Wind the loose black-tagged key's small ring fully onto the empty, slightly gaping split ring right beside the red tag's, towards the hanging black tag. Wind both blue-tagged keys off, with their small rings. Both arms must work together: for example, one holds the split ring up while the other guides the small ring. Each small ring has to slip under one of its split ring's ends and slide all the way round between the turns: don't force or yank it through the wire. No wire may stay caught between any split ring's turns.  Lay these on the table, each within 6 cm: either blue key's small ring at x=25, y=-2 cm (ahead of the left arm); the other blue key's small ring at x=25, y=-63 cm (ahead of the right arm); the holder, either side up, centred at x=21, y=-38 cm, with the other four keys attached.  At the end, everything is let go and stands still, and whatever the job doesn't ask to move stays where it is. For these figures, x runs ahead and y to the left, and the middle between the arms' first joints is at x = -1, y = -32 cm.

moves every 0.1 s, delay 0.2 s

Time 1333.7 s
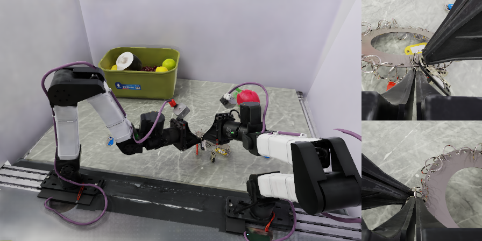C538 R517643420429532563571538560001 L515646418587517546550475417003

R513511506499508497500 L492498493498504499500
R513511506499508497500 L492498493498504499500
R512511506499508497500 L492498493498504499500
R512511506499509497500 L492499493498504499500
R512511506499509497500 L492498493498504499500
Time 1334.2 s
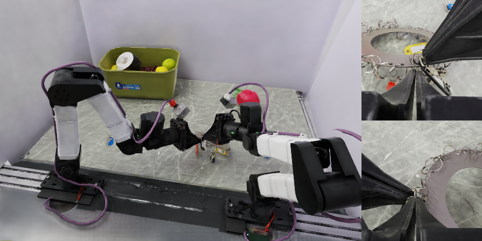C538 R517643420429532563570538560001 L515646418587518546550475417003

R513510506498509499500 L492499493499504500500
R513510506498510500500 L491499494501505500500
R513510507497510501500 L491499494502505501500
R513510507497510502500 L491500494504505502500
R513509507497510503500 L491500495505505503500
R511509505497509503500 L490500495505505503500
R511509505496509503500 L490501495506505503500
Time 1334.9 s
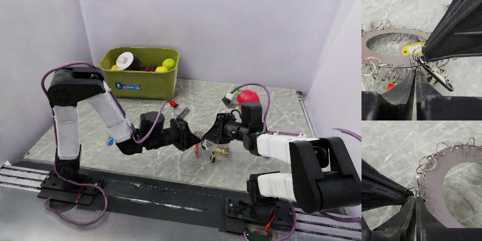C538 R518643421430531564571542557001 L515646418587517546549477416003

R511509505496509503500 L490502495506505504500
R511510505496509502500 L490503494504505504500
R511511504497508501500 L490504494503504503500
R510511504498508499500 L490504494501504503500
R510512504498507499500 L490505494501504503500
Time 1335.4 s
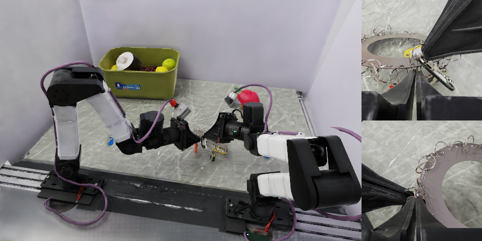C538 R518642421429529564569547555001 L515645418587516546549482414003

R510512503498507498500 L490505494500504503500
R510511504499507498500 L491505494500503502500
R512511506499508497500 L494504496
R512511506499508497500 L496505499
R512512505498508496500 L496505499
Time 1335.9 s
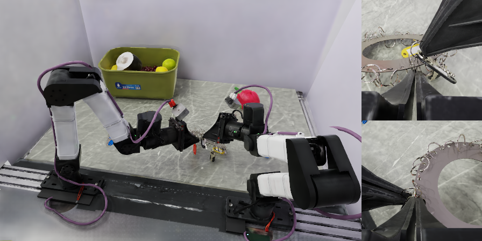C538 R517642421428528564568549555001 L513645417588516544546483413003

R512511506498508496500 L496504500
R512511506498508496500 L496504500
R512511506498508496500 L496504500
R512511506498508496500 L496504500
R512511506498508496500 L496504500
R512511506498508496500 L496504500
R512511506498508496500 L496504500
R512511506498508496500 L496504500
R512511506498508496500 L496504500
R509510504494506497500 L496504500
R507509503489503498500 L496504500
R505508502485501499500 L496504500
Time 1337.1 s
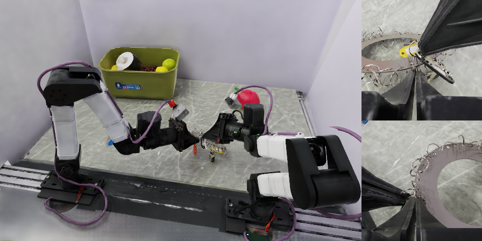C538 R517642421428528564568549555001 L513645417589516543546483413003

R503505501482499500500 L496503501
R501503500481498501500 L496503502
R499502498481497501500 L497501502
R497501496481496501500 L498500502
R495500494481494502500 L498500502
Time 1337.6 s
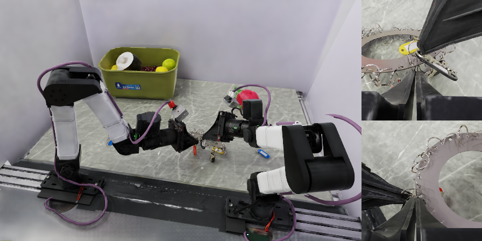C538 R517643421425536556565558550001 L513646416589517543545483412003

R496499494486495502500 L499500502
R497498494491496501500 L499499502
R497497493496497501500 L500499502
R497497494497497501500 L500499503
R497498494497497501500 L500499503
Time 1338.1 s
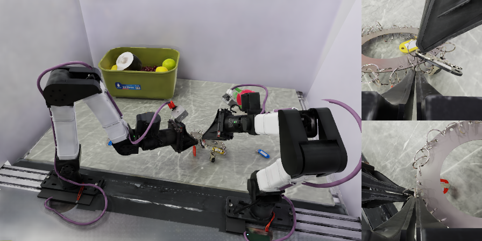C538 R516644421423543548563566541001 L512646416589518542545484412003

R497498494497497501500 L500499503
R497498494497497501500 L500499503
R498498495498498501500 L499499503
R498499495 L499500503
R498500495 L499500503
